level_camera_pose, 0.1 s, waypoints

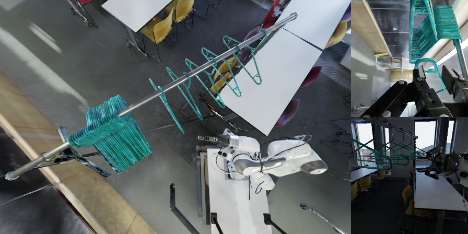R 142 669 5, -99 -1 13, 1 -100 -2, 30. Camera 1329, 0 98 19, 100 0 0
R535667251401499513501400498030

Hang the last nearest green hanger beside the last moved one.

R541670247401500514500400500030
